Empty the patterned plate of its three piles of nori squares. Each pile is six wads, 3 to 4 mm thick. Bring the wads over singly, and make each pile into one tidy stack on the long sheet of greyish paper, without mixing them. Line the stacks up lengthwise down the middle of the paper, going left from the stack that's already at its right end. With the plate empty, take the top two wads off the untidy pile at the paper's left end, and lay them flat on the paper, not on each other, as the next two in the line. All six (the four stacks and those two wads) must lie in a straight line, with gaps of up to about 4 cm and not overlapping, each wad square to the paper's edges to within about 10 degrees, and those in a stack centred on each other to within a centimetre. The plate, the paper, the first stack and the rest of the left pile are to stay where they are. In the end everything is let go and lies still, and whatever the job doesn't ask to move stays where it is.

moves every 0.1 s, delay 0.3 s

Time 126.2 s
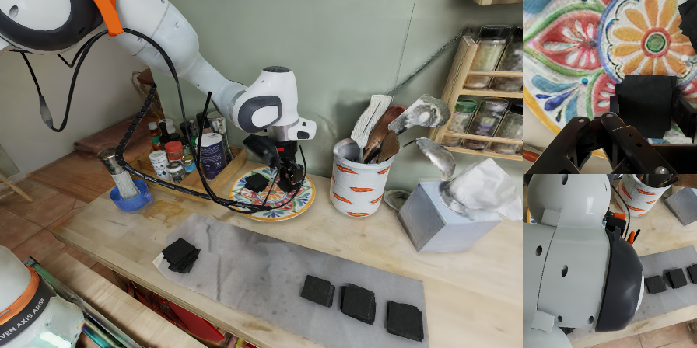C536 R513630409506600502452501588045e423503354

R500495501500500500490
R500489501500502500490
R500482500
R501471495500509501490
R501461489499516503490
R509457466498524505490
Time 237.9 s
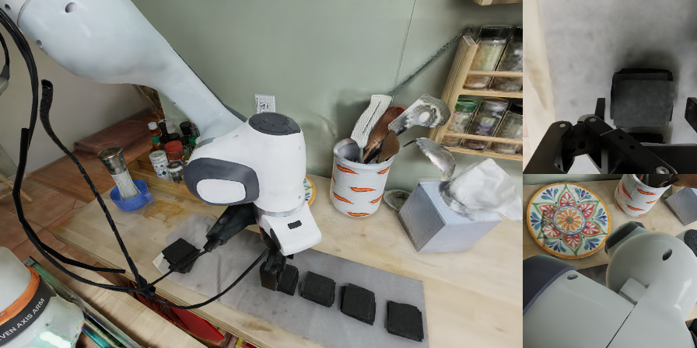C536 R502628329500600500543500590076e415485329

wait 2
R501494499
R501488499
R496474500499499500500
R490462502499498501500
R467458508500491501500
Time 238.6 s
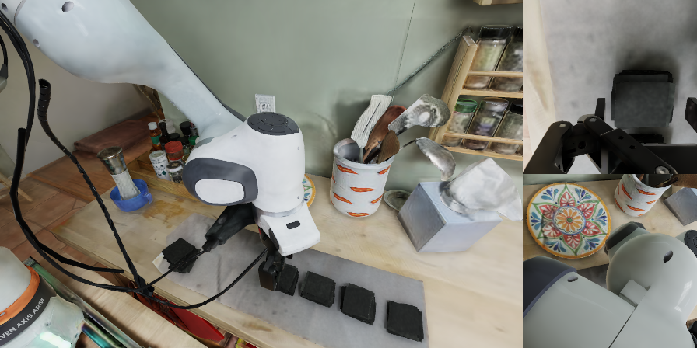C536 R502627329501600501543499591076e413484328

R447458512501484501500
R426471516502476501500
R414482518503470502500
R409494519503466501500
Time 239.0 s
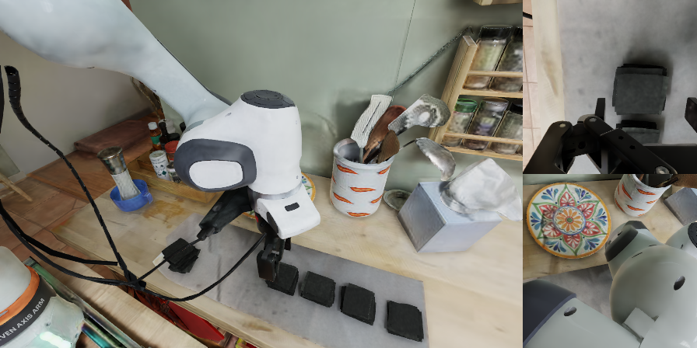C536 R498617330501600497534502594076e405480320

R410501519503463501500
R422504518503463500500
R435506515503465499500
R455505510503472498500
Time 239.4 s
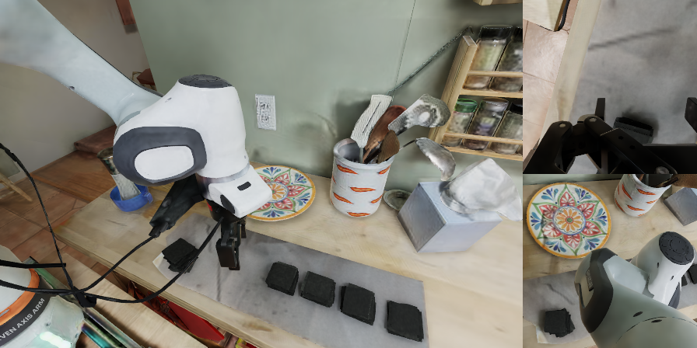C536 R470616336498600498497502600076e388476303

R470503507502478498500
R486501503501487498500
R496499501500493498500
R503498499500496498500
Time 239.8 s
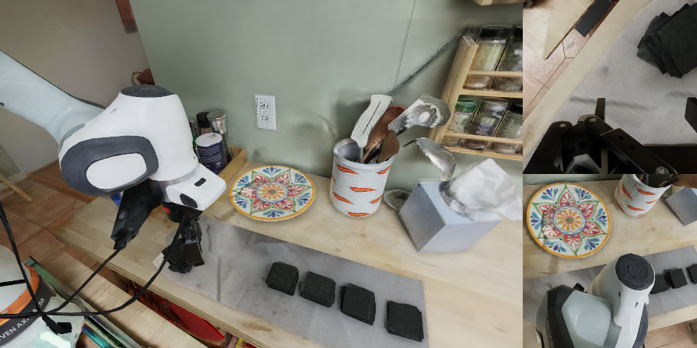C536 R455618339498600500472500596076e380476294

R506498498500497498500
R506498498
R506498498
R505499497
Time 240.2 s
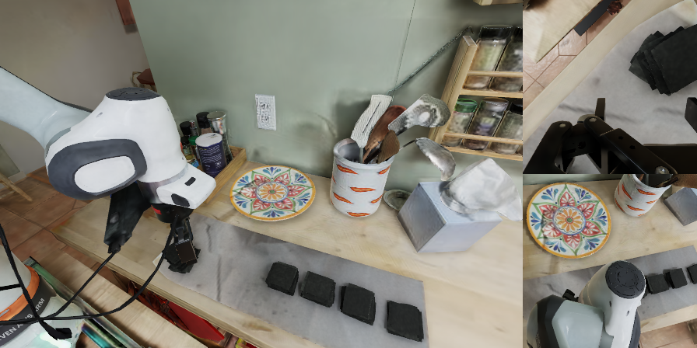C536 R453618340499600501467499594076e378476292

R504499497
R503499498
hold
hold
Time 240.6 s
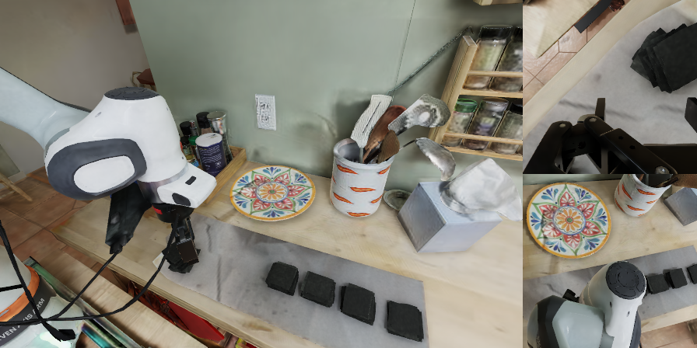C536 R454618340500600501465499594076e378476292

hold
R496496504499498500500
R490492507499495500500
R474489517499484500500
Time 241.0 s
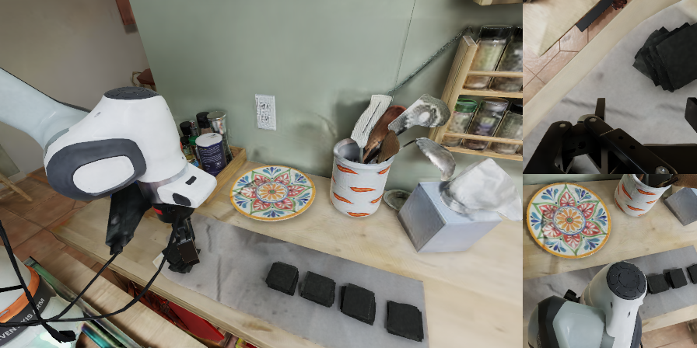C536 R454618340500600501465499594076e377476292

R457488524500475501500
R454508525500467502500
R457528522501464502500
R471536513501472502500
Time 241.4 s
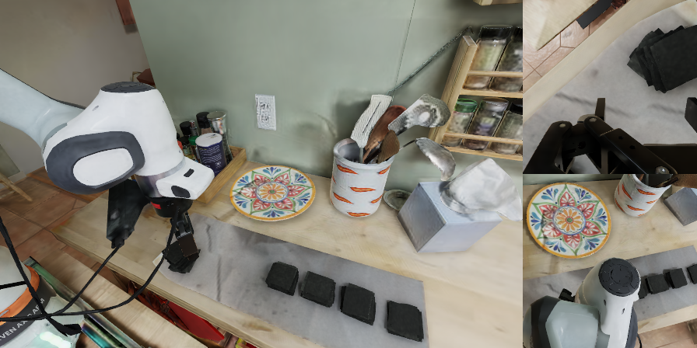C536 R450616343501600499453501588076e376477291

R483537506500480502500
R494529501499489502500
R499521499498495501500
R501514499
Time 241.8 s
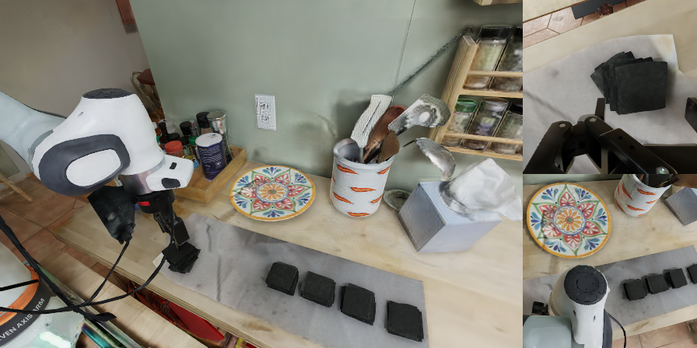C536 R440623350501600501427500569076e378476292

R502510500
R502507500
R502506501e513500504
R502506501e513500503
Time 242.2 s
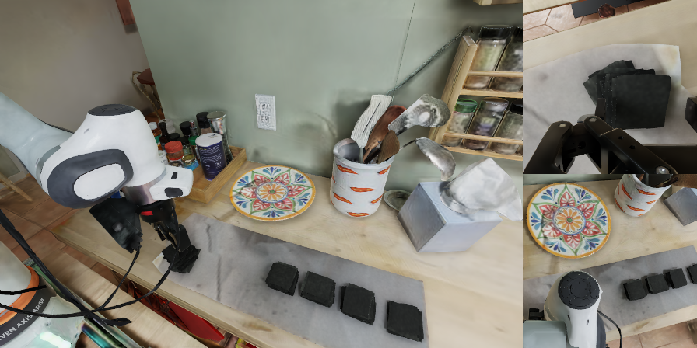C536 R439627349501600500425500567076e383475296

R502505501
R503504501
R503504502
R503504502
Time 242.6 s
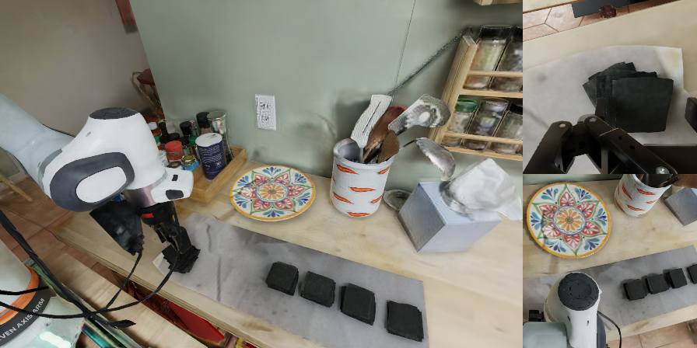C536 R439628349501600500424500565076e384475297

R503504502
R503503501
R503503501
R502502500
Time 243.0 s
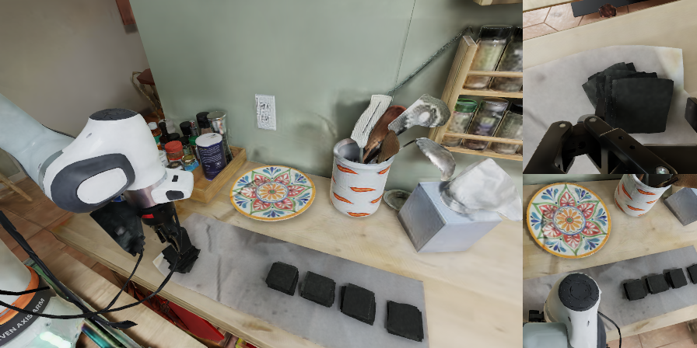C536 R439628349500600501424500565076e385475297

hold
hold
hold
hold
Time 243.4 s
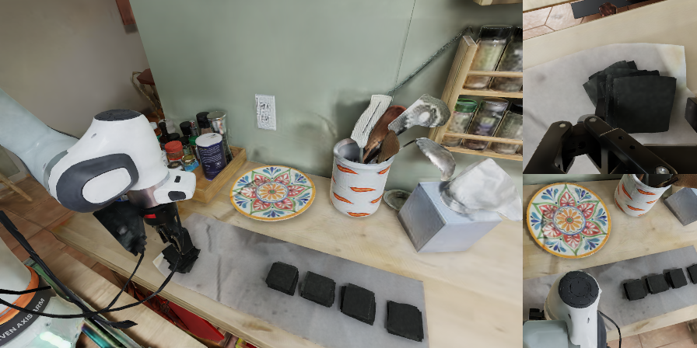C536 R440629349500600499425501567076e387475298

hold
R499500501501499500460
R499500501501499500460
R499501500501499501461
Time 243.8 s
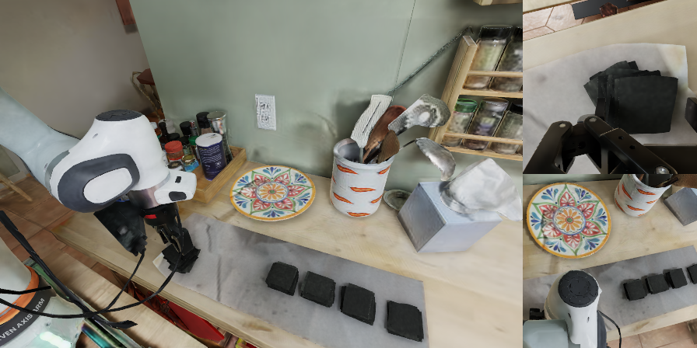C536 R440629349500600499425501567076e387475299

R498501500500499501470
R498501500500499501479
R498500500500499501485
R499498500500499501485
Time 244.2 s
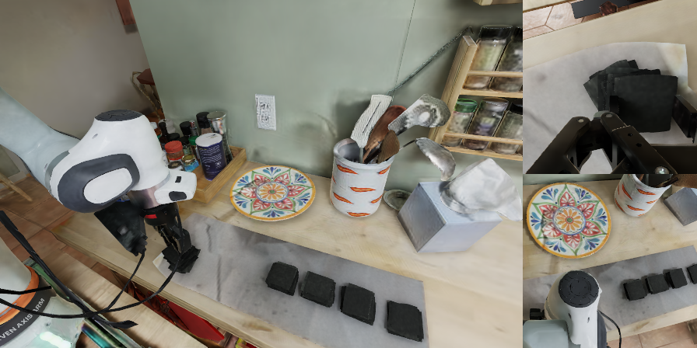C536 R440629349500600500426500567050e387475299

R499495500500499501485
R499488499
R499482499500500501490
R504469497500503500490
R509459495501506500490
R529454483501510499490
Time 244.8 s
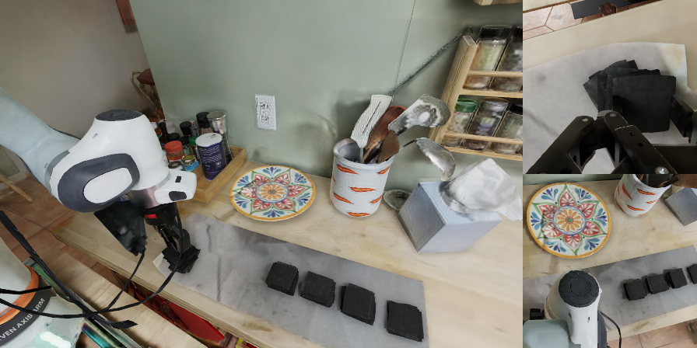C536 R440627349500600499426500567050e385476295

R546453473501513499490
R556463467501515500490
R558474464500514500490
R546485470499511501490
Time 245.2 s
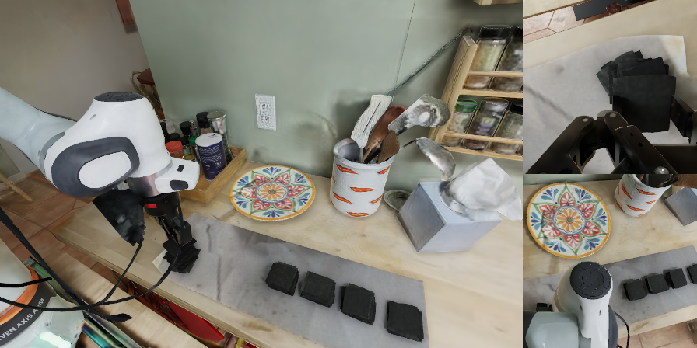C536 R447618346500600500431500572050e380477288

R534493477499508502490
R519498486498504503490
R509500492498501503490
R503500496498500503490
